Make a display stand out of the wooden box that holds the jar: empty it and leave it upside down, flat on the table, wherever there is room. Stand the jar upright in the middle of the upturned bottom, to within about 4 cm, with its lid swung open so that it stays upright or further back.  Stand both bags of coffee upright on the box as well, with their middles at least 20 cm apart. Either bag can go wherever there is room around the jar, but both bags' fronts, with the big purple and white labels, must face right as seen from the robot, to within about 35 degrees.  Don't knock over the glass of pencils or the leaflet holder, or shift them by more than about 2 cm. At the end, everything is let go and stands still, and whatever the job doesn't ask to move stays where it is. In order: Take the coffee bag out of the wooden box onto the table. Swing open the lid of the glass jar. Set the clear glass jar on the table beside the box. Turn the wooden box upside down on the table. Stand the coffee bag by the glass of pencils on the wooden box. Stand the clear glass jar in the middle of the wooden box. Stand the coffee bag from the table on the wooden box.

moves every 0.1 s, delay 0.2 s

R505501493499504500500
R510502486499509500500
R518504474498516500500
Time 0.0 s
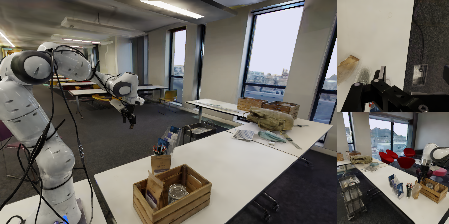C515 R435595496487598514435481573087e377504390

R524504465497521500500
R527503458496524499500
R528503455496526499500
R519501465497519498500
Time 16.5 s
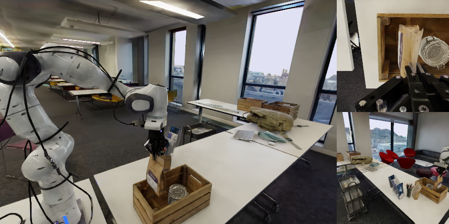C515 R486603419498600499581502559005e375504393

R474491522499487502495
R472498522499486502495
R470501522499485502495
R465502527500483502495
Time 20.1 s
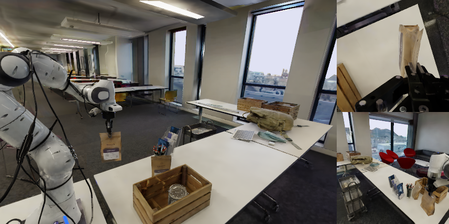C515 R410608485501600497473504596005e362508382

R492532517500493501495
R495537511499495501495
R499539508500496501495
R501541506
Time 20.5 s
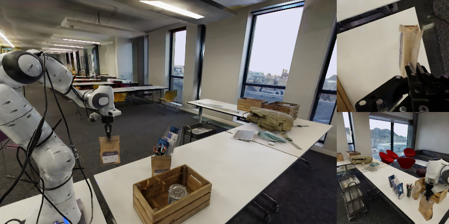C515 R406617490501600497467503594005e367506388

R502537504
R502533504
R503527504
R504523505
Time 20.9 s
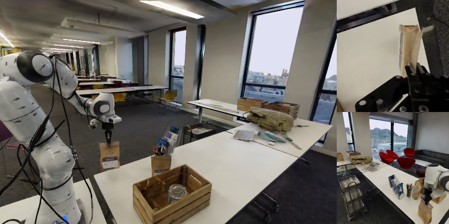C515 R405628491499600497466502594005e371505394

R505519504
R505516504
R505514504
R505513504
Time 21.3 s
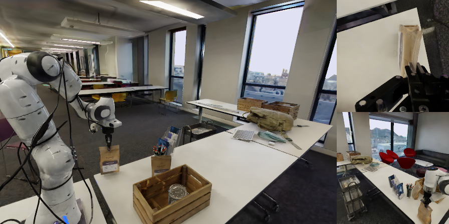C515 R405634491499600497465502593005e374505398

R504513504
R504513504
R504510504
R504507504
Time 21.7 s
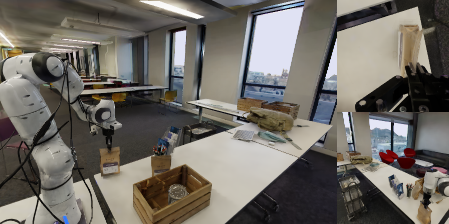C515 R405637491499600497464502593005e376504400

R504505504
R504503504
R503502503
R502501503
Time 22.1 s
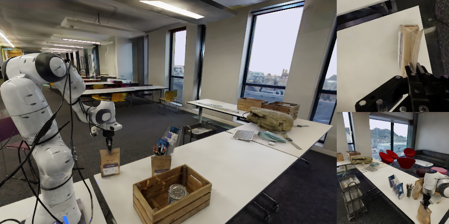C515 R406639491499600497464503593005e377504401

R501500502
R501500502
hold
hold
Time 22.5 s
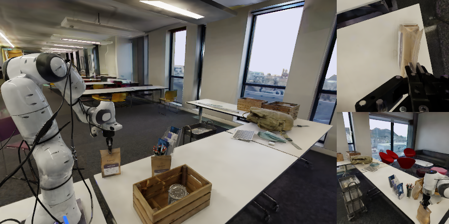C515 R406639491500600497464503593005e377505402

hold
R499500500500500500540
R499500500499500500540
R499500500499500500540
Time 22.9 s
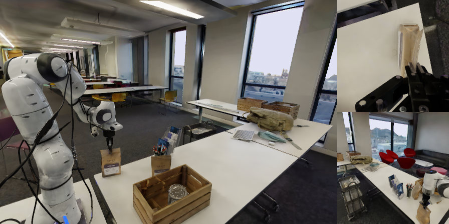C515 R407639492500600497464503593005e378505402

R499500499499500500540
R498488498499500501540
R498475499499500501540
R503455496499501501540
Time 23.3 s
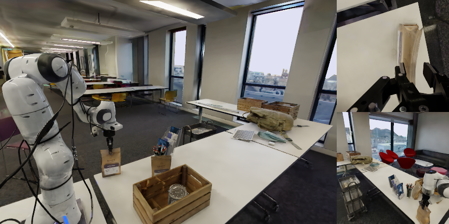C515 R407639492501600497464503593039e378505402

R507437493500502500533
R518445484501504500524
R525459476501505501514
R530475469501506502505
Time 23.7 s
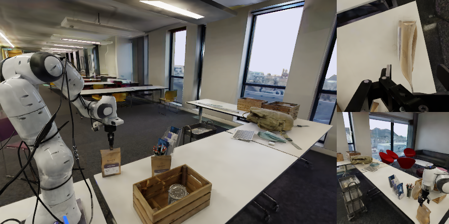C515 R409629493501600496467504594076e374505399

R521488474500504502500
R523496472500505503500
R525499471500505503500
R531499468500506502500
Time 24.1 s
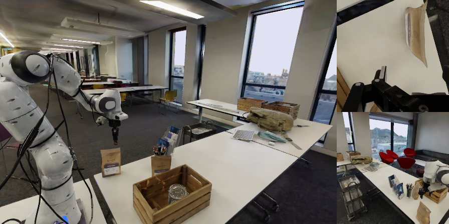C515 R419621488502600497474503596086e370505393

R523498473500504502500
R525498472501504501500
R527498471500505501500
R533497468500506500500
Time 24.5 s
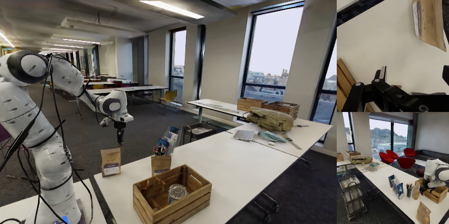C515 R428621482500600497482503598086e370505392

R525498473500504500500
R525498473501504501500
R527499473501504501500
R533499470501505500500
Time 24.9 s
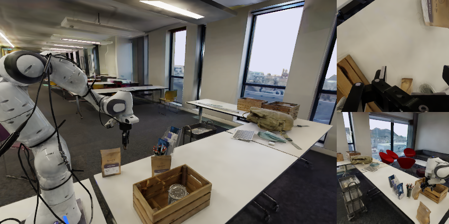C515 R438621476500600497490503599086e371505393

R525499476501503500500
R526500476501504500500
R528501477501504500500
R534502475501505500500
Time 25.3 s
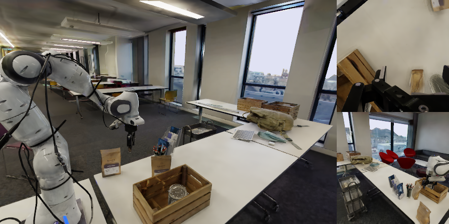C515 R448620469500600498497502600086e372505393

R527502481501503501500
R530502482501504501500
R533501482501504501500
R538500480501505501500
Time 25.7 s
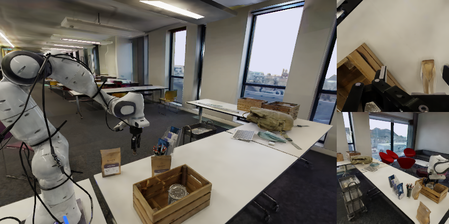C515 R456620461500600497504503600086e374505394

R530501485502504501500
R532501484502504501500
R534501483502504500500
R539501480501505500500
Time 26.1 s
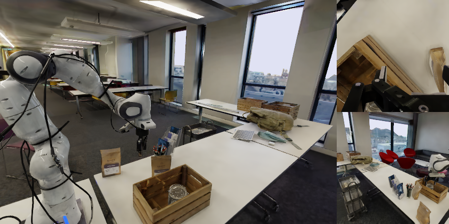C515 R466620455499600498512502599086e378504395

R530501485501503500500
R532501484501504501500
R534501483501504501500
R539501480501505501500
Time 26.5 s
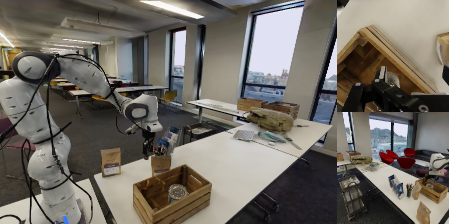C515 R476621449500600498519502598086e383504397

R531501485501504501500
R532502484501504501500
R534503483501504501500
R539502480501505500500
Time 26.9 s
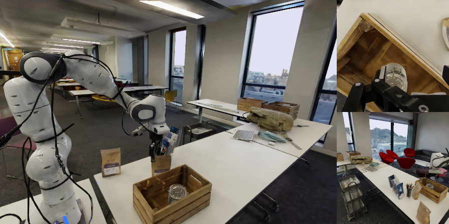C515 R486621444499600498526502596086e389504398

R531502484501504500500
R532506484501504500500
R534510484501504500500
R538513481501506500500
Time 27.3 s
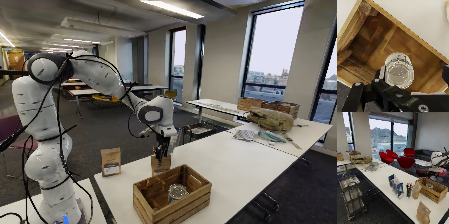C515 R496621438499600499533501594086e396504399

R530511485501504500500
R531516486501504501500
R531521486501504500500
R535525484501505500500
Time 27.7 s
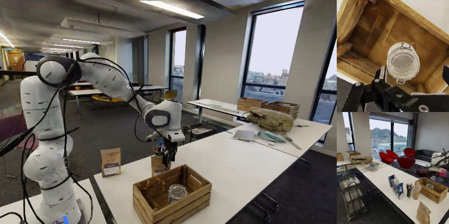C515 R505624432499600499539501592086e403506400

R528520488501504500500
R526522489501504500500
R523521492501503500500
R521520493501503500500
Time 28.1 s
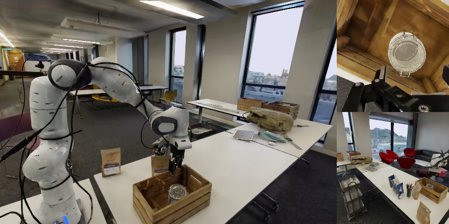C515 R513631427499600500544501590086e412508401

R519519493501503500500
R517516495
R512510497
R510507499501502499500
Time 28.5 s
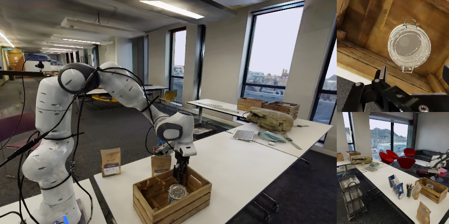C515 R518637424499600500547501588086e419511401

R509506499
R508505499
R508506499
R508506498501502500500
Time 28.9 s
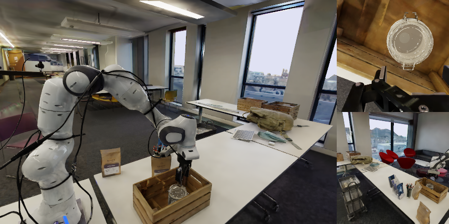C515 R521640423499600500549501587086e422513402

R508507498
R507505499
R505503500
R504501502
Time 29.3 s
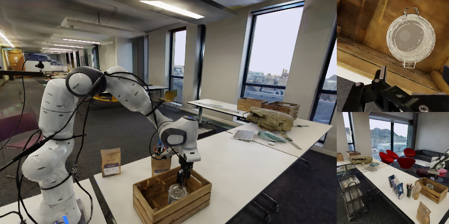C515 R523642422498600499550501587086e424514402

R503499502
R502499502
R501499502
R500500502
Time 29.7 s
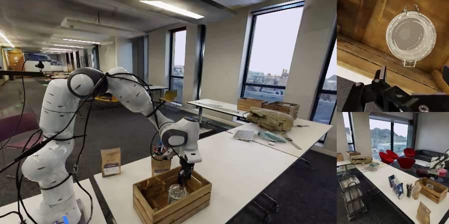C515 R524642421498600499550501587086e426515402

R500500502
R499500502
R499500502
hold
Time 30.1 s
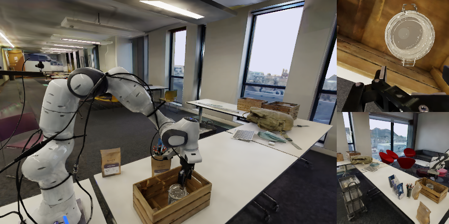C515 R524642421499600500551500586086e426515402

hold
hold
hold
hold
